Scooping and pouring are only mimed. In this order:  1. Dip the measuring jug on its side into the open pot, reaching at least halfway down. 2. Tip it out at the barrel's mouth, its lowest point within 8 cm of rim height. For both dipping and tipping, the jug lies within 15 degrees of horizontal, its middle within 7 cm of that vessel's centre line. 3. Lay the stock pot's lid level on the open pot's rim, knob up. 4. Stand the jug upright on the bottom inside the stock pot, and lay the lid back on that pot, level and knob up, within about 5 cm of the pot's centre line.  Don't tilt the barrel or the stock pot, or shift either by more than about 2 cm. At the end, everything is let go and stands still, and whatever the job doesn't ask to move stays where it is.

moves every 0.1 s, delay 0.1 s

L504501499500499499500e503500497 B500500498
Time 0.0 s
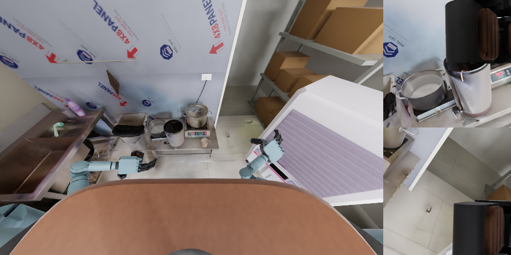C549 R615654351481571568402494479145e603622255 L407674328467547582594510532147e391627246 E500550

L515505497499495497500e513502491
L530509493497492494500e524504482
L543511489496488490500e534503474
L552509486496483487500e544501466
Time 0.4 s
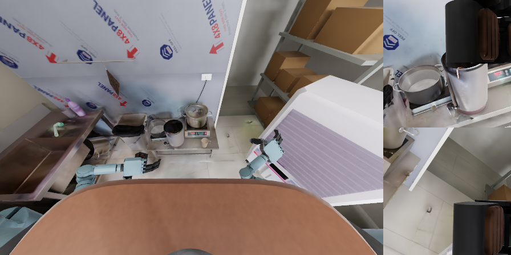C549 R615654351480571568403493479145e603622255 L416677326463552577591505540147e397628241 E500550

L555504483494480485500e550495461
L552497483492476483500e554488460
L545491485490472482500e557481461
L536486487489470481500e556473465
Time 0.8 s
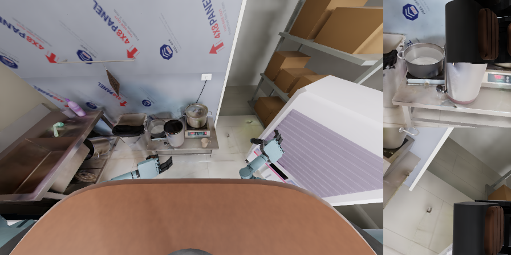C549 R615654351480571568403493479145e603622255 L441677318453571553568491573147e421623222 E500550

L523483490488468481500e554468471
L511484491487467481500e550465478
L500486492488468483500e544464485
L492490491488471485500e536467491
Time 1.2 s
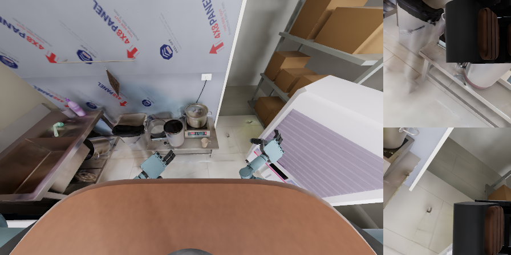C549 R615654351480571568403493479145e603622255 L446669315459590516523494597146e442610212 E500550

L489493492489475488500e529471496
L489496493492481491500e521478500
L493498496496489495500e512487501
L497500498498496498500e505495501
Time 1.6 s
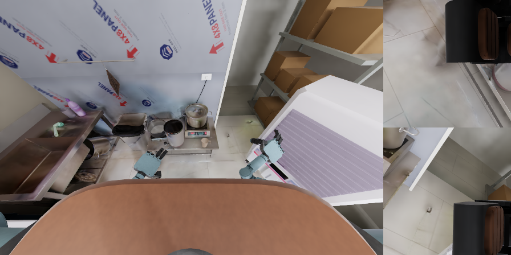C549 R615654351480571568403493479145e603622255 L442667312470595494494504600146e451601210 E500550

hold
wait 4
B505500496
B510500491
B515500488
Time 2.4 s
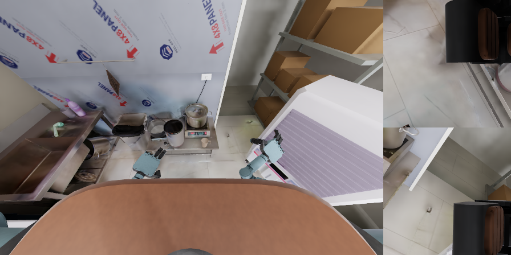C549 R615654351481571568402493479145e603622255 L442667312471595494494505600146e452600211 E500550

B518500486
B519500485
B519500484
B519500484
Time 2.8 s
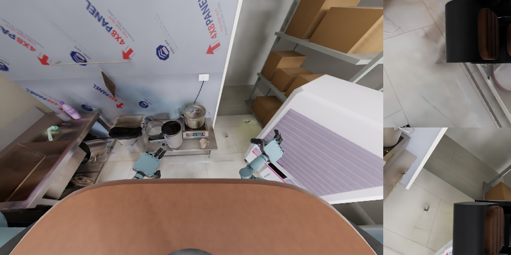C551 R620655350481571568402493480145e607624253 L447668313471595494494505600146e456601210 E500550

B519500484
B519500484
B519500484
B519499484
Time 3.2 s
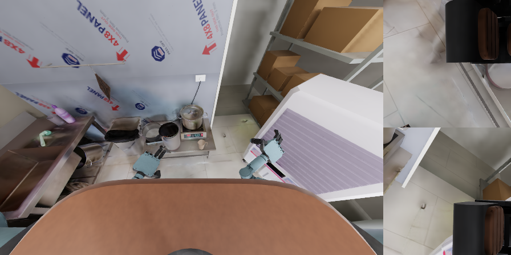C550 R616653350481571568402493479145e605621254 L443665311471595494493505600146e454599209 E500550

B519499484
B519499484
B519499484
B519499484
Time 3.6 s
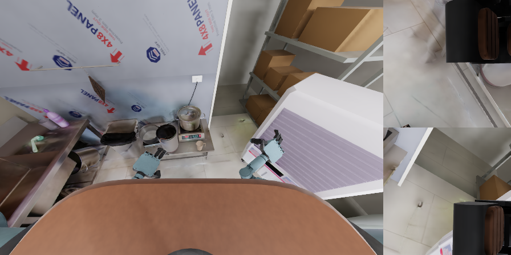C550 R612653352480571568403493478145e601622255 L439666311471595493492505600146e450599209 E500550

B519499484
B519499484
B519499484
B519499483
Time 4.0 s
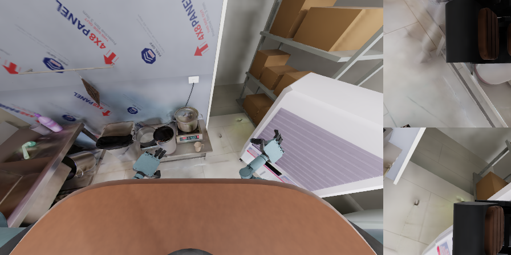C550 R616653350480571568403493478145e606622254 L444666310471595493492505600146e455599208 E500550

B519499483
B519499484
B519499484
B519499484
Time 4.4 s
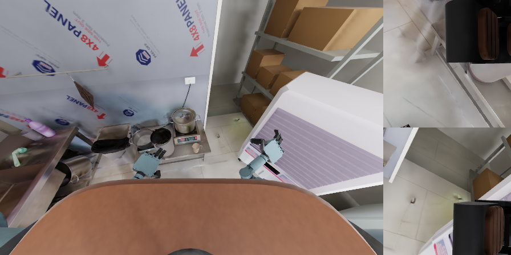C550 R616655350481571568402493479145e604623254 L443668312471595494494505600146e453601210 E500550

B519499484
B519500484
B519500484
B519500484
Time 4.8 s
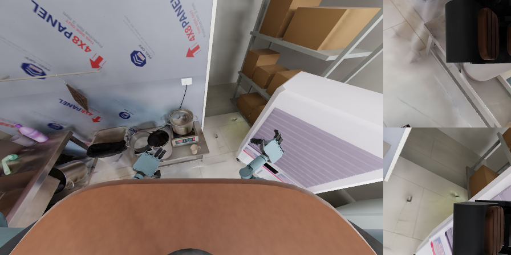C550 R617654352480571568403493478145e606622256 L444667312471595493493505600146e455600210 E500550

B519499484
B519499483
B519499484
B519499484
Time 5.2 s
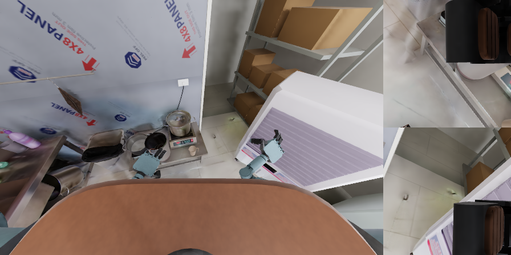C550 R616657349480571568403493478145e605626252 L443670309471595493493505600146e454603207 E500550

B519499484
B519499484
B519499483
B519499483
